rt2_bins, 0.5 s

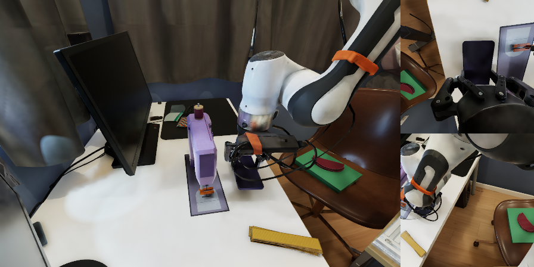R 398 370 45, 3 1 -100, 45 89 2, 76. Camera 98 691 460, 74 -39 -55, -48 -88 -2

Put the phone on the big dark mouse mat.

0 180 100 128 128 129 130 72
